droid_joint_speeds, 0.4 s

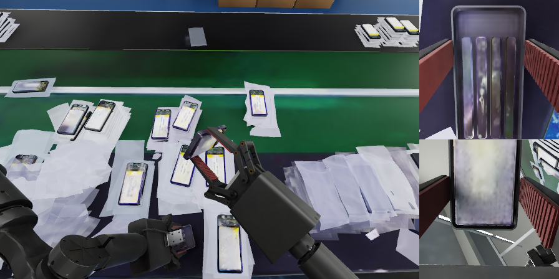R joints -54 85 138 -78 79 106 65, 593 -103 338, 12 98 -15, -70 -2 -72, 65. L joints -1 116 -20 -34 -65 76 -53, 427 -164 36, 22 -13 -97, -50 -87 1, 64. Camera 473 -224 667, 36 33 -87, 70 -72 2

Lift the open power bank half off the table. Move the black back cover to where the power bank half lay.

[-0.01, 0.01, 0.01, -0.01, 0.00, 0.00, 0.02, 0.72, 0.02, 0.00, 0.25, 0.05, -0.19, -0.15, 0.00, 0.73]
